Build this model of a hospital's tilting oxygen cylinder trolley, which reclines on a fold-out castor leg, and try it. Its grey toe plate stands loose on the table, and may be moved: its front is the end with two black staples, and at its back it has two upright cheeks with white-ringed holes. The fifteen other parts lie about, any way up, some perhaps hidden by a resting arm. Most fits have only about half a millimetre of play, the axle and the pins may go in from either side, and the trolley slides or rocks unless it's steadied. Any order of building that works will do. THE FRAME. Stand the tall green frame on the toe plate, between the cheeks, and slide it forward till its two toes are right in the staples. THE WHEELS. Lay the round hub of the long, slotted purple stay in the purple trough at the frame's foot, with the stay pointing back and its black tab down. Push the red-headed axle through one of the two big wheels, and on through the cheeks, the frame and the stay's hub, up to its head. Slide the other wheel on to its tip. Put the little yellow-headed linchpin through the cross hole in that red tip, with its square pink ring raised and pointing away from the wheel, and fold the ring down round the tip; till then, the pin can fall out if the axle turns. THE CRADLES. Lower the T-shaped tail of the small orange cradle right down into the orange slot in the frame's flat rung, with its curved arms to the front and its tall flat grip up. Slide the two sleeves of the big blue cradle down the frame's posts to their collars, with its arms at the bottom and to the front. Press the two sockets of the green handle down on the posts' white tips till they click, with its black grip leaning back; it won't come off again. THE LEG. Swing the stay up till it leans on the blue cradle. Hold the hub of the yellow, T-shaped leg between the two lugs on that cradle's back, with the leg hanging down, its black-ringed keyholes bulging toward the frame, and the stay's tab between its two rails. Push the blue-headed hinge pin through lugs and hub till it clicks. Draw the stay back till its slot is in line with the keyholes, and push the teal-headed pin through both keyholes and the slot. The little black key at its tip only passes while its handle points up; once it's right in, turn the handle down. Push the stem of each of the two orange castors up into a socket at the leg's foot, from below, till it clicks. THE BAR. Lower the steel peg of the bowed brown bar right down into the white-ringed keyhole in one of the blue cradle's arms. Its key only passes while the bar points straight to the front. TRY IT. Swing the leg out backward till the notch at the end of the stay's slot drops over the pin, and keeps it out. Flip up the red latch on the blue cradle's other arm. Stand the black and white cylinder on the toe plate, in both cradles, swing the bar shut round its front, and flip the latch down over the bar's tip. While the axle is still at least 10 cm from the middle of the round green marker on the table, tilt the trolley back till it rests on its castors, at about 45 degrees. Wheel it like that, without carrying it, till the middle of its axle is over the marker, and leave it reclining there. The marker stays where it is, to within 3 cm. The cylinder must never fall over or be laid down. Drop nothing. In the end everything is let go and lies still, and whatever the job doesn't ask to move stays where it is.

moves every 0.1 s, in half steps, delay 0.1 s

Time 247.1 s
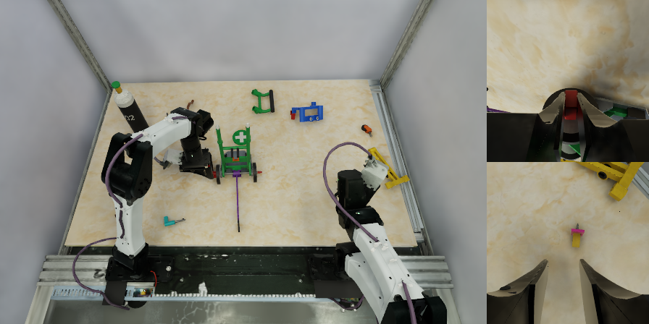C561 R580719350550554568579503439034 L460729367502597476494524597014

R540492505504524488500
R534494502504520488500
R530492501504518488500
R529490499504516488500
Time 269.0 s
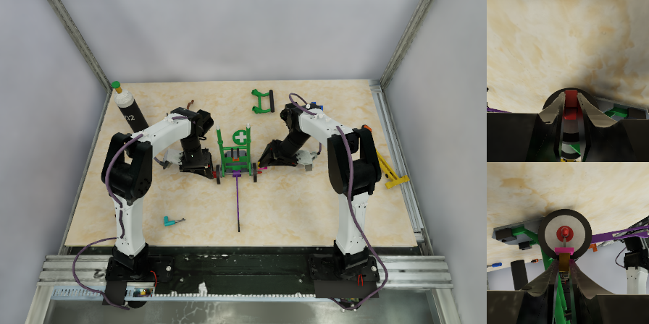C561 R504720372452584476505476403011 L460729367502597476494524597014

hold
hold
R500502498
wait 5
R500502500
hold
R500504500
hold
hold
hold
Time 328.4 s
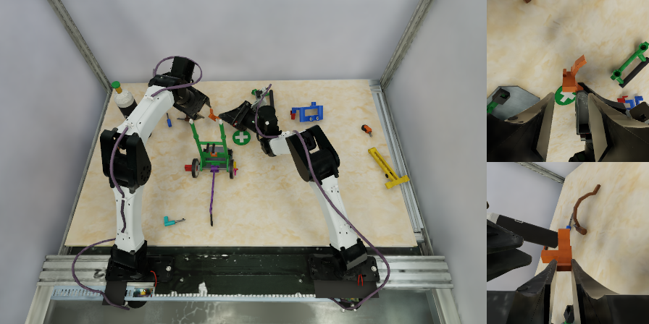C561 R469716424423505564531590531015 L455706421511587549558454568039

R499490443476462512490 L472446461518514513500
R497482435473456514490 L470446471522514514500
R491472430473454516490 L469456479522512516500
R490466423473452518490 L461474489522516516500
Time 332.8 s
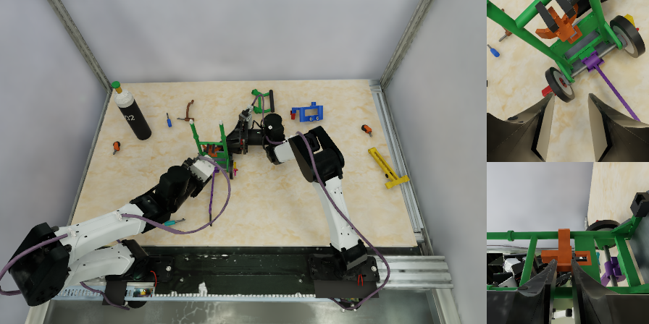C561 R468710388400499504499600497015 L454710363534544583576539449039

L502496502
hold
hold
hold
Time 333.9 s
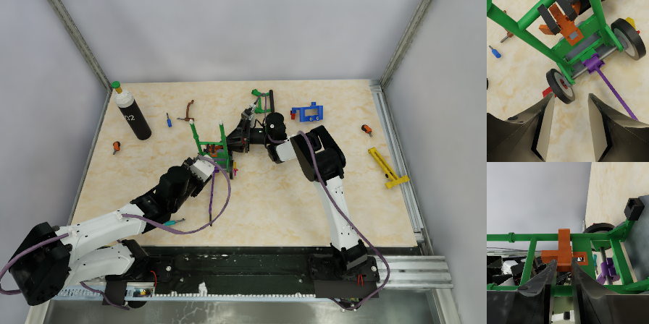C561 R469711390400500506500600498015 L455709364534542584577539449039

R501494492
R502494490
R502496490
R501494492
R503492494
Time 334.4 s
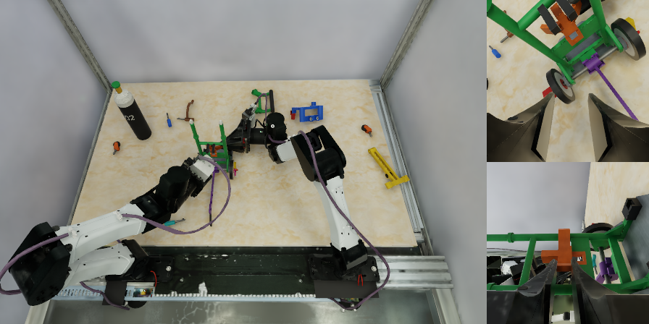C561 R470711390400500506500600498015 L455709364534542584577539449039

R501492494
R501494496
R500494498
R500494500
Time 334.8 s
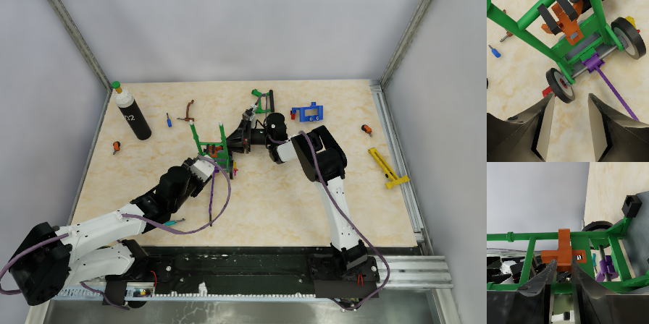C561 R470711389400501506501600498015 L454710363534543584577539449039

R500494500
R500494500
R500494500
R500494502
R500494500
R500496502
hold
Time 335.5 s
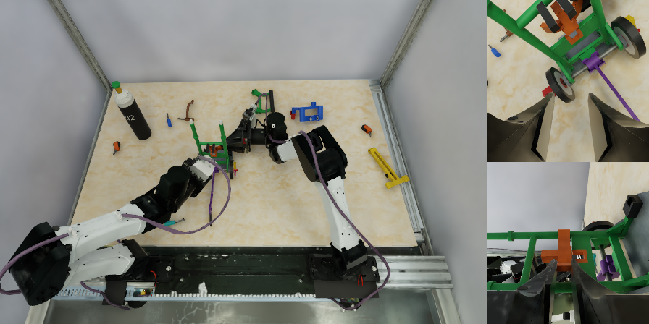C561 R470711389400501506501600498015 L454710363534543584577539449039

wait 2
R497498495502498500490
R493500491502496502490
R492500488500494502490
R495500493
R495500493
R495500493
R495500493
R495500493
R495500493
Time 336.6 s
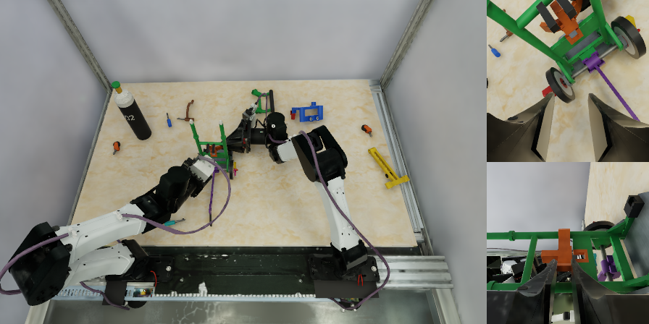C561 R470711389400501506501600498015 L454710363534543584577539449039

R495502493
R495502495
R494504497
R494504497
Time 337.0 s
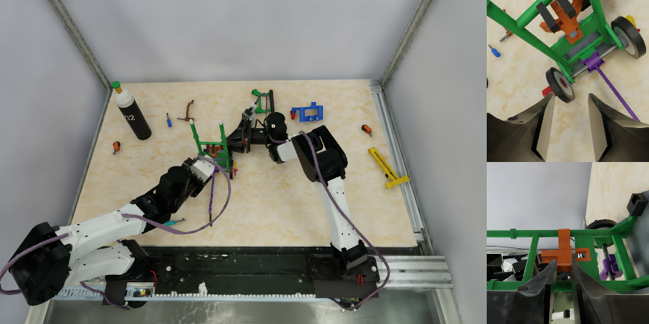C561 R470710388400500505500600498015 L454710363534543584577539449039

R496506499
R498508502
R500508502
R502508502
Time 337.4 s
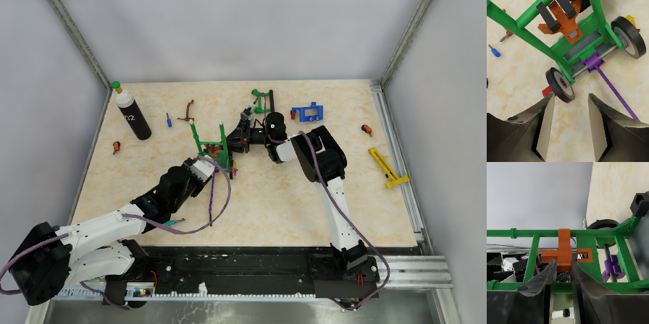C561 R469710388400500504500600499015 L454710363534543584577539449039

R502510502
R502510500
R500514502
R500516502
R500518502
R500516502
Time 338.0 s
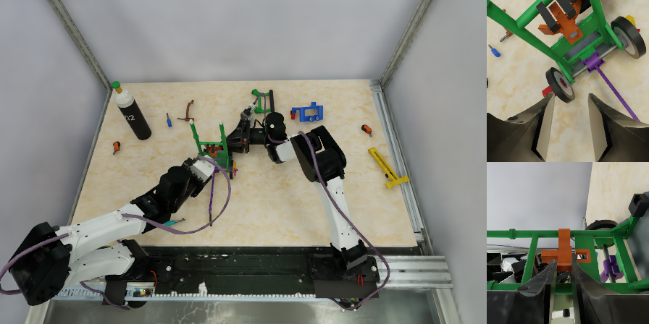C561 R469711388400500504500600499015 L454710363534543584577539449039

R500508502
R500504502
hold
hold
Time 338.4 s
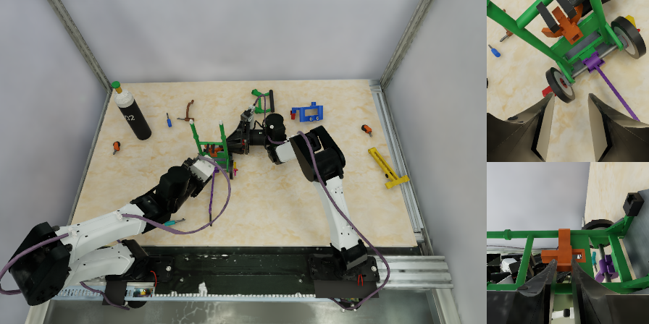C561 R469712388400500504500600498015 L454710363534543584577539449039

R500502502
R500504502
R500506502
R500506502
R500504502
hold
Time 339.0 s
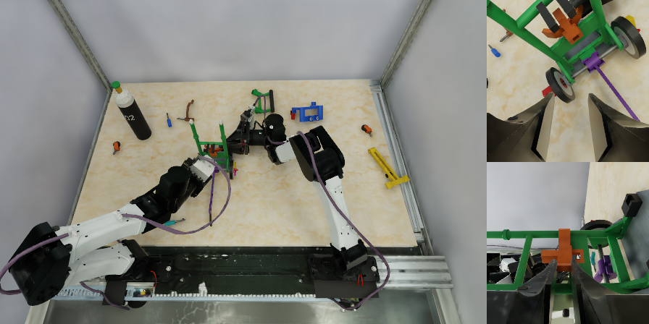C561 R469713388400500504500600498015 L454710363534543584577539449039

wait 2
R502506500
R502508500502502498490
R502508500
R502508500
R502508500
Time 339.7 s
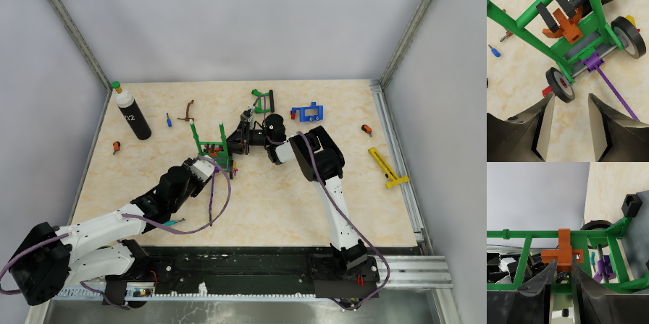C561 R469713388400500504500600499015 L454710363534543584577539449039

R502508498
R502508498
R502508498
R502508498
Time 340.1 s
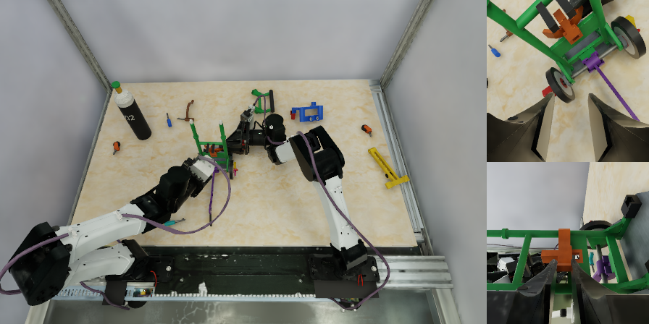C561 R469713388400500504500600501015 L454710363534543584577539449039

R502506498
R500506498
R500506498
hold
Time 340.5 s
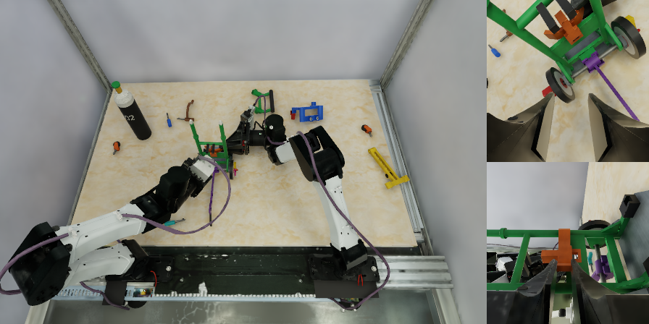C561 R469713388400500504500600500015 L454710363534543584577539449039

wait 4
R500504500
R500508500500500502490
R500512500
R500516500
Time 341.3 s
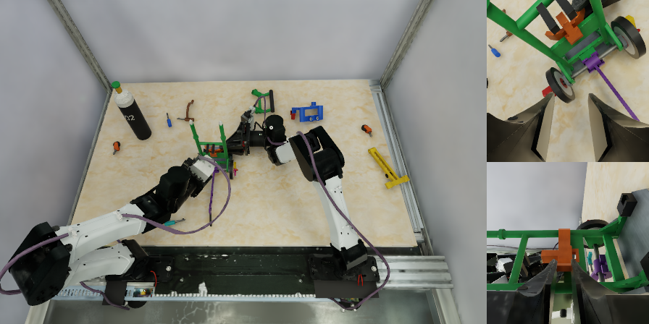C561 R469715388400501505501600499015 L454710363534543584577539449039

R500508500
hold
R500504500
R500504500
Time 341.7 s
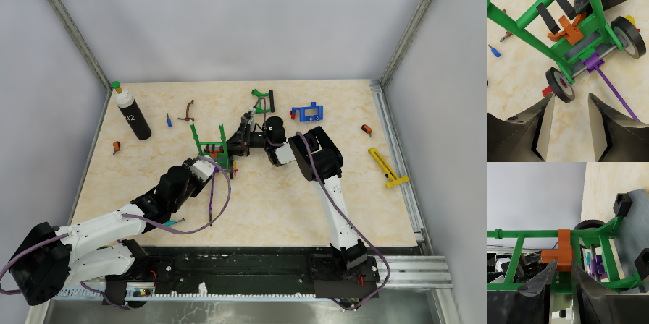C561 R469715388400500505500600500015 L454710363534543584577539449039

hold
hold
hold
hold
